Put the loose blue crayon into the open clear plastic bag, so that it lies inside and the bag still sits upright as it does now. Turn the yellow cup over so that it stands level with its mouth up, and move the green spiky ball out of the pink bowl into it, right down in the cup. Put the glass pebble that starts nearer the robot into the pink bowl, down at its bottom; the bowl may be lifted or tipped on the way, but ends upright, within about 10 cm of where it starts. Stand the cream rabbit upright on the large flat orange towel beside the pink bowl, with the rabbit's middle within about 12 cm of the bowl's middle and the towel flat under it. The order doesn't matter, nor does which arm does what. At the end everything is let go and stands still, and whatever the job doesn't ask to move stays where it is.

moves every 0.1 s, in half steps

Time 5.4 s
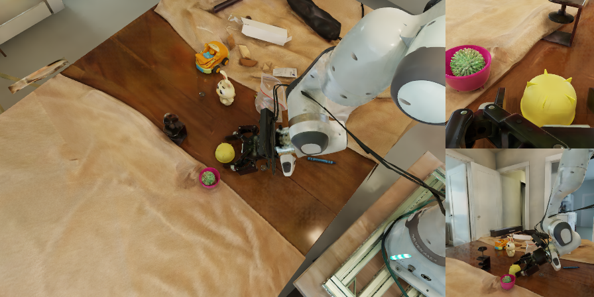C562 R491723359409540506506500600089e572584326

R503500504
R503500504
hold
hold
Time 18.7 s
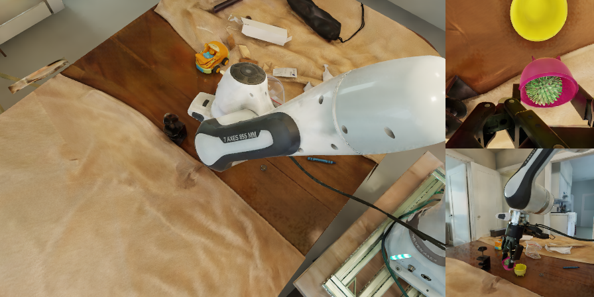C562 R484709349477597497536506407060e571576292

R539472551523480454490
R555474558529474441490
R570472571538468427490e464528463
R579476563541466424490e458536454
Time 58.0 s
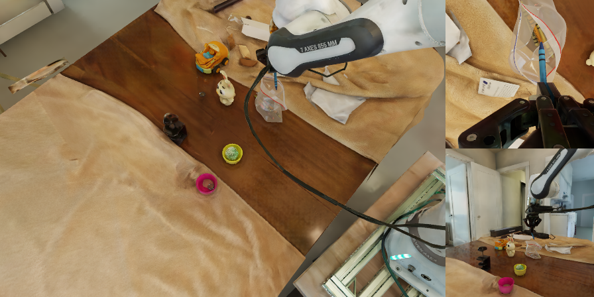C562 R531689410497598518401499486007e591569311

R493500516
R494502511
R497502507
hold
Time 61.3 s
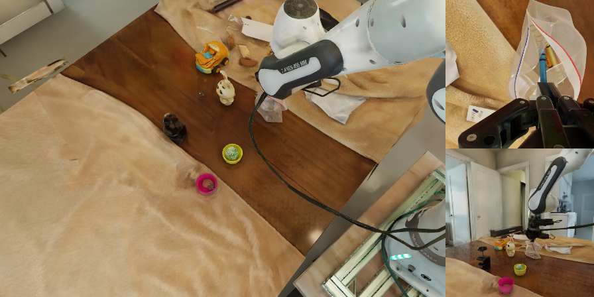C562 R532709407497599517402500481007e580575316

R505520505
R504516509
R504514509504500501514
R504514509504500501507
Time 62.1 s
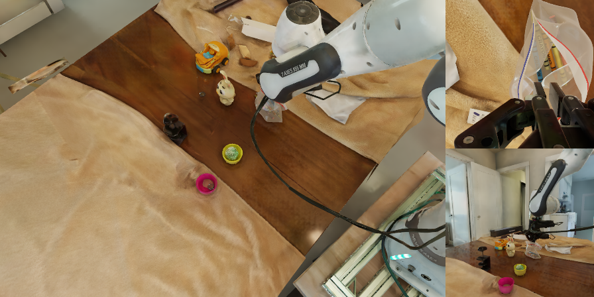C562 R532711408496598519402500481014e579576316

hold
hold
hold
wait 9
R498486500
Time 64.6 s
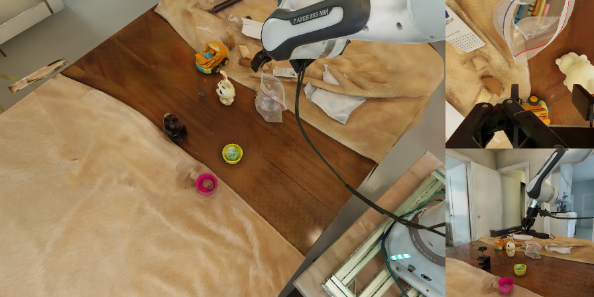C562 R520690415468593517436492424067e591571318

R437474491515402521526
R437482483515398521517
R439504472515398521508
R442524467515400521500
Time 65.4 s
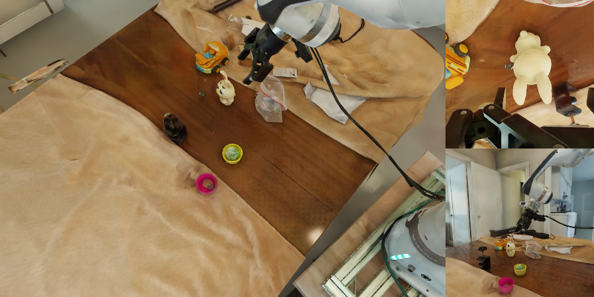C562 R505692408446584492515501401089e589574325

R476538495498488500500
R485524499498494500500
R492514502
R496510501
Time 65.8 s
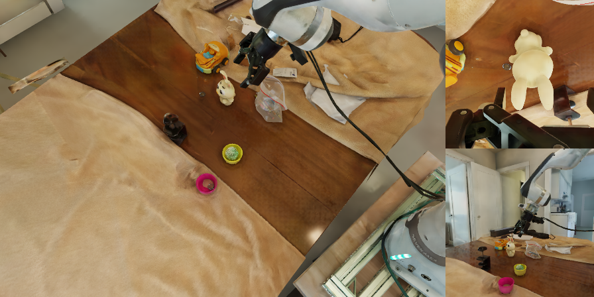C562 R503695407446584491518502402089e587576327

R498510498
R498512498
R498512498
R498510500
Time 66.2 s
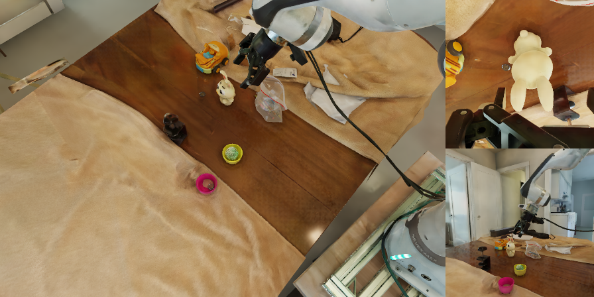C562 R503696407446584490519501402089e587576328

R498506500
hold
hold
hold
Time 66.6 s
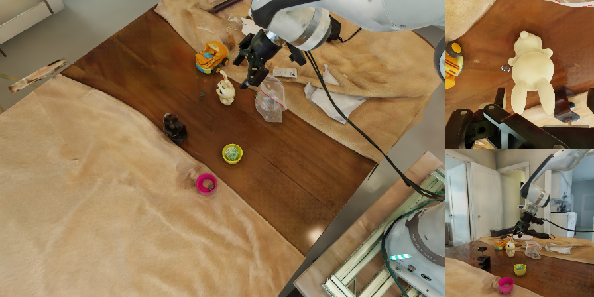C562 R503696407446584490519500402089e586577328

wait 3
R496506499
R490512500
R478532503
R469548507
R461562508
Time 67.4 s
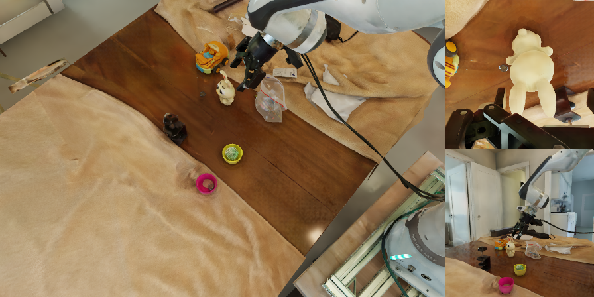C562 R500699406446583488519499402089e585579330

R459570511
R460568513
R462562512
R470548512
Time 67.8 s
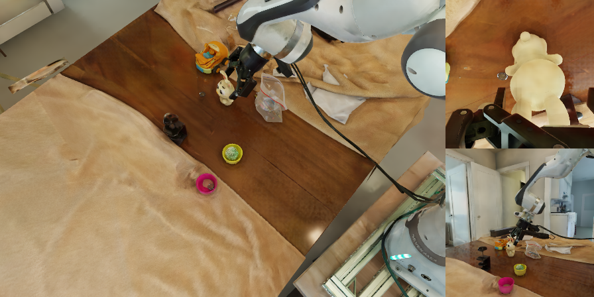C562 R495708406446583487520498402089e580584333

R476536513
R486522513506502499500
R492512512506502499500
R496506511506502499500
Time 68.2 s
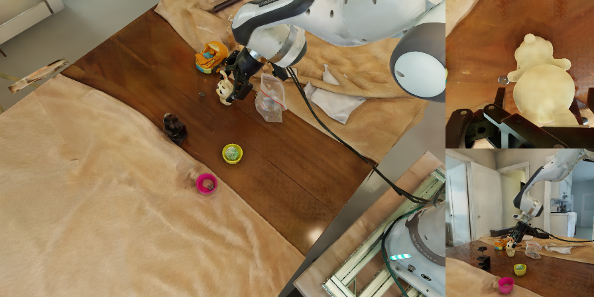C562 R493711406446583487519498402089e578587335

R498504509505502497500
R498504509505502497500
R497504507
R498504502
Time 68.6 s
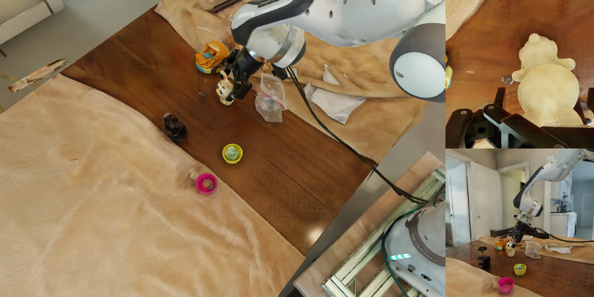C562 R492711407446584489519500402089e577587335

hold
hold
hold
hold
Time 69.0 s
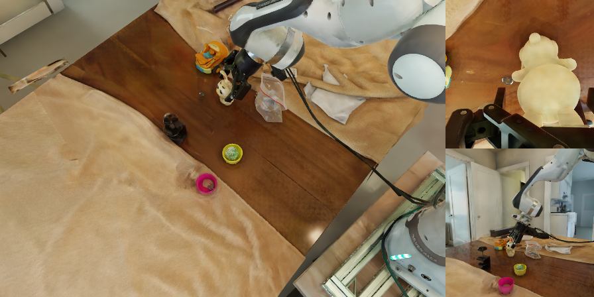C562 R492712407446584490519500402089e577587335

hold
hold
hold
hold
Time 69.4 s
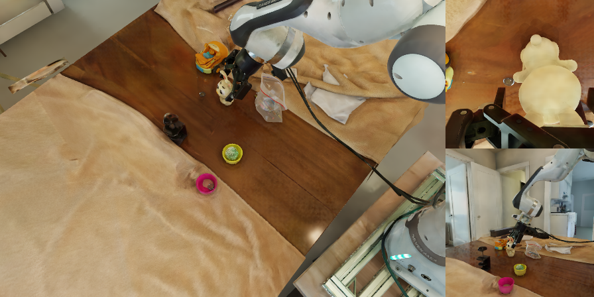C562 R492712408447584490519500402089e577587335

hold
R500500498500498500460
R500500498500498500460
R502500500500498500460
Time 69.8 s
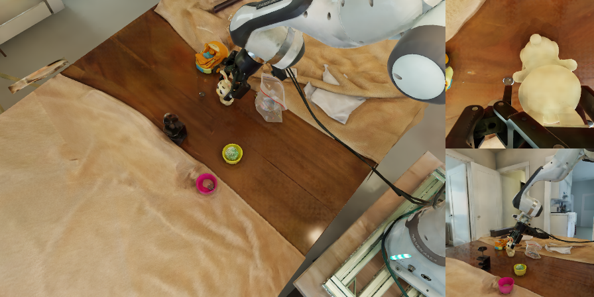C562 R492712408447584490518500402071e577587335

R502500500500498500460
R502500500500498500460
R502500500500498500460
R502502498500498500460
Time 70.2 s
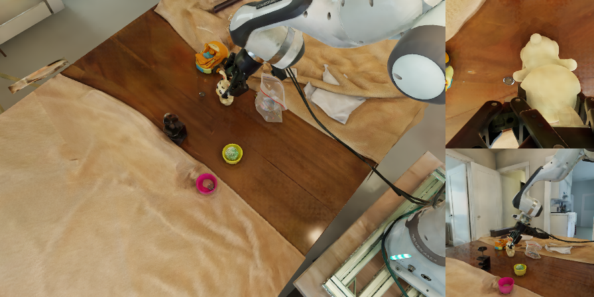C562 R492712408447584490519500402050e577587335

R502502498498500500460
R502500498498500500460
hold
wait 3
R502490498
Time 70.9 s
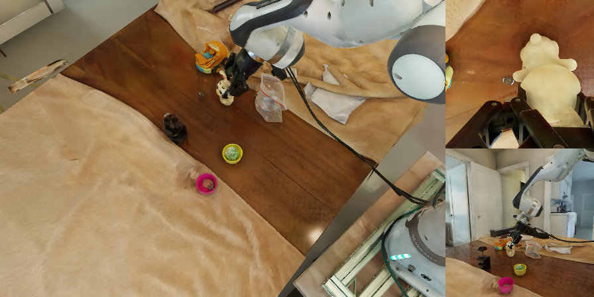C562 R492712408447584490519500402050e577587335

R502478498
R494454479500498500490
R486432462500496500490
R470422423500492500490
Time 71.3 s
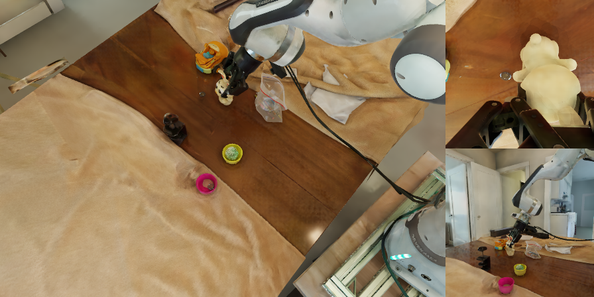C562 R491708406447584488521499402050e577585333

R459422384500490500490
R454436348498488498490
R454448330498486498490
R455456325500486498490
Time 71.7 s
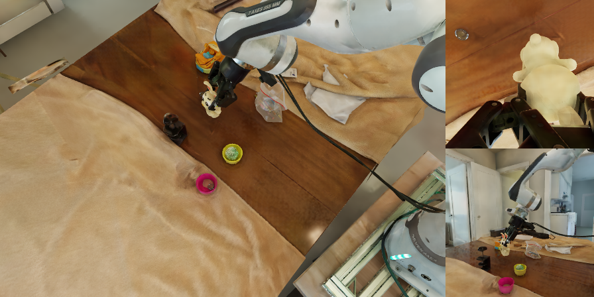C562 R481701386448583481529497404050e578580325

R458460331502486498490
R459462335502486498490
R460462339504484497490
R461468341504486497490
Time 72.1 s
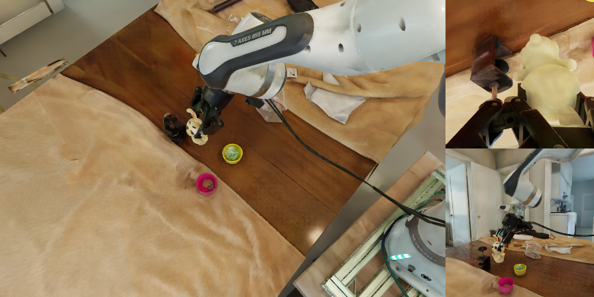C562 R472697361452584474539494408049e578576317

R459474343504486499490
R459490345504486499490
R458504347502486500490
R464526367502488500490
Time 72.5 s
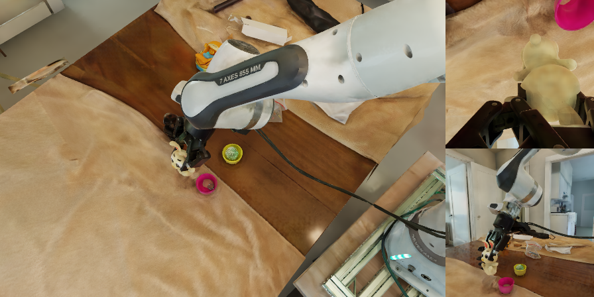C562 R464696336456584468549493413049e577575311

R466542387504492499490
R474554424e469520500
R480560453502502502490e467524509
R486548481
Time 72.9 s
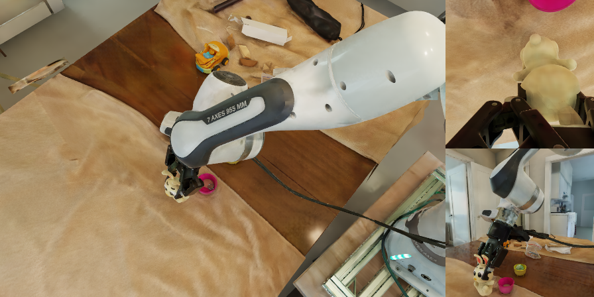C562 R461704322459585466553492415049e573578310

R489534498501504504490
R487514507501504506490
R485500507502504508490
R483494506504504507490
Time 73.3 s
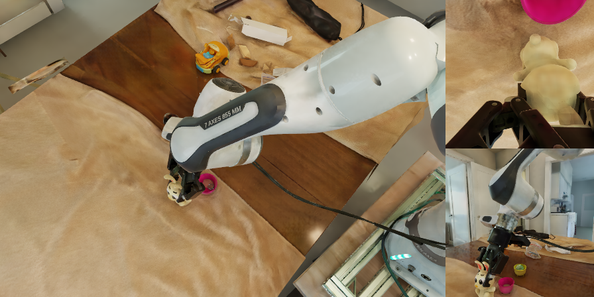C562 R461708322460585466552491415049e571579311

R485492505504504507490
R484492503504504507490
R486494503504504507490
R490496502501502506490
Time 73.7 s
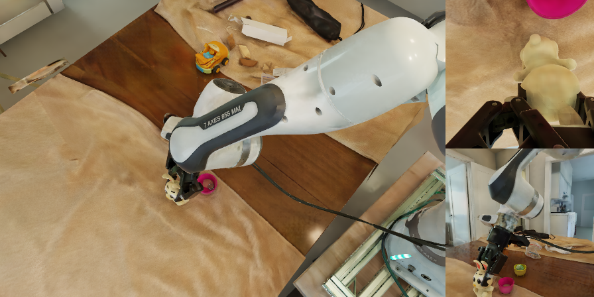C562 R460707322458585468552493415049e571579311

R494498501
hold
hold
hold
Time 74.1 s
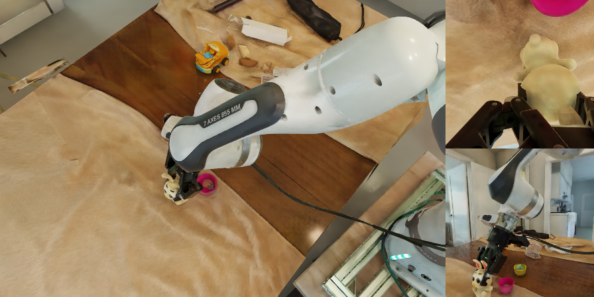C562 R459707322456584468551494414049e571579311

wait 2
R498502500
R498504500
R498510500
R498514500
R498514500
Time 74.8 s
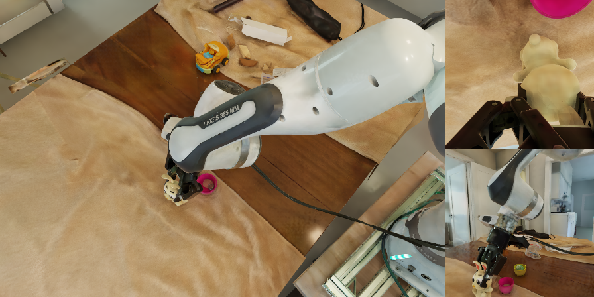C562 R459709322457584468552494415049e570580311

R496512501
R496508503
R498506502
R498506500
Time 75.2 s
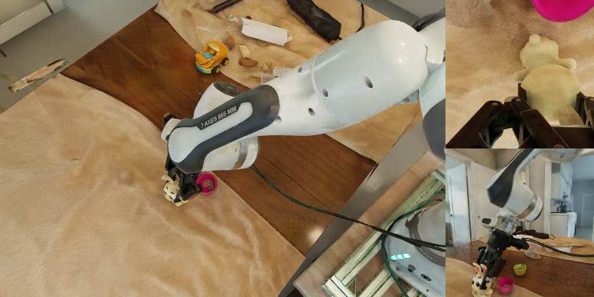C562 R459710322457584468552494415049e569581312

R500506500
R500506500
R500508500
R500510500
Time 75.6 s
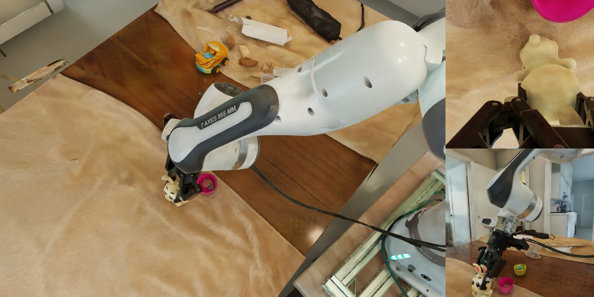C562 R459710322456584468551494414049e569581312

R500512500
R500512500
R500512500
R500512502
R500500500
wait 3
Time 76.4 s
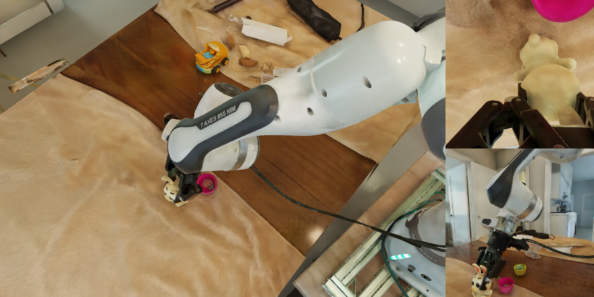C562 R459710322456584467551494415049e569581312

R500500500500500500540
R500500500500500500540
R500500500500500500540
R500500500500500500531
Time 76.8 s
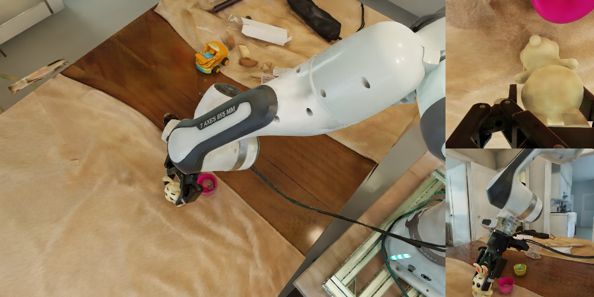C562 R459711322456584468551494414071e569581312

R500496500500500500522
R500496500500500500513
R502496500
R502496500
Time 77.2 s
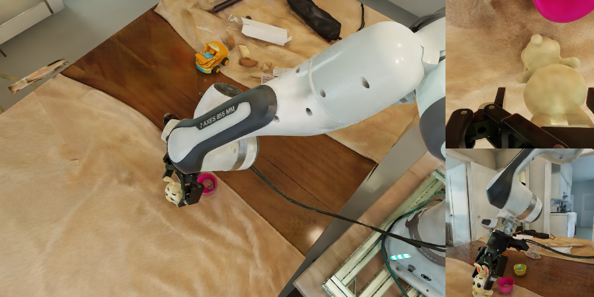C562 R459711322456584468551494414089e569581312

R502496500
R502496500
R502496500
R504498499
R504498499
R504498499
R507490503
R511482506
R523460514
R535442521
R550420524
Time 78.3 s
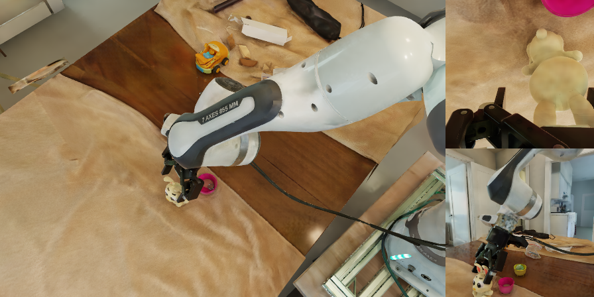C562 R459706325455583468551495414089e571579311

R563408526
R568396523
R572390520
R564408511
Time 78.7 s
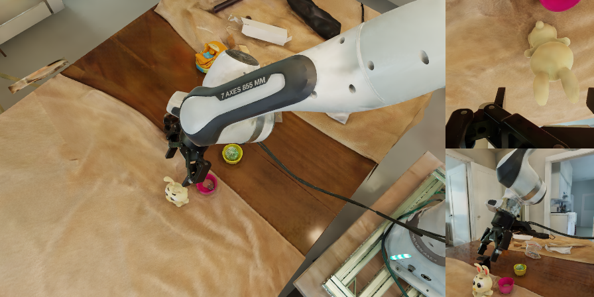C562 R464691330454583468551496414089e580573309

R556428505
R544460497
R536484495499500494500
R527500494499500494500
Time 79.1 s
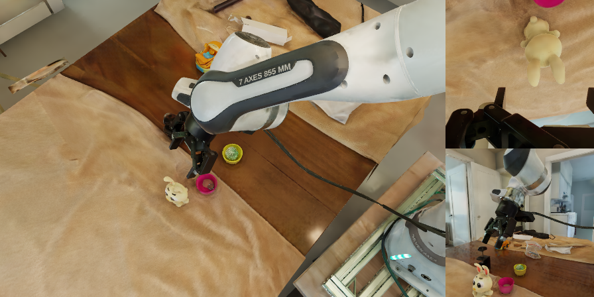C562 R467684331454583468551496414089e587569307

R523506495497500495500
R522506495497500495500
R520504496
R516500497
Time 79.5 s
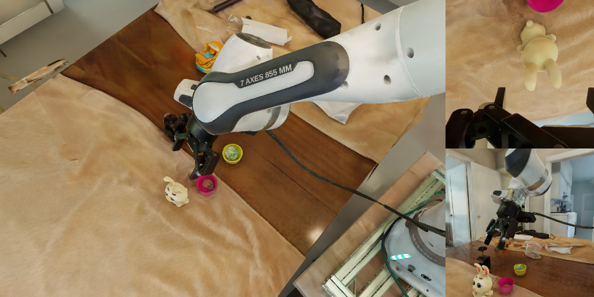C562 R469685331455583468551494414089e587569307

R512498498
R508496498
R504496499
hold
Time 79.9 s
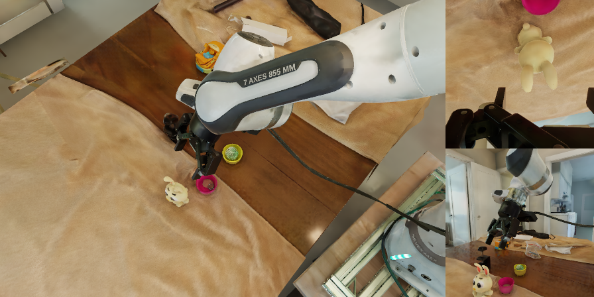C562 R470684330456584467551493414089e588569306

hold
hold
hold
hold
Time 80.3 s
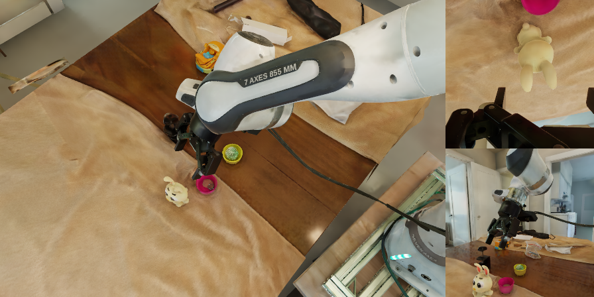C562 R470684330456584467551493414089e588569306

hold
hold
hold
hold
